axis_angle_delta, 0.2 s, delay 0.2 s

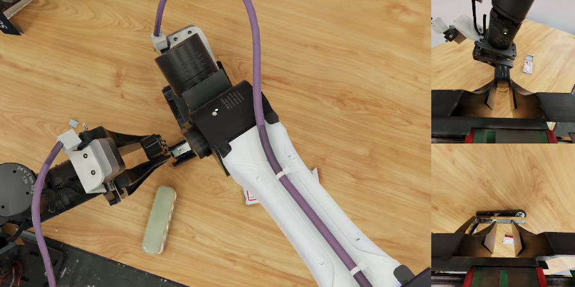R 294 52 63, 27 24 -93, 71 -70 3, 36. L 224 108 121, 71 -69 -15, -69 -72 0, 28. Camera 155 -3 759, 16 6 -99, 32 -95 0

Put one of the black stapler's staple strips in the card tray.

right position: -0.2 -0.3 -1.9; rotation: -0.75 0.67 0.00 1.2
left position: 0.0 0.0 0.0; gripper: 1.6
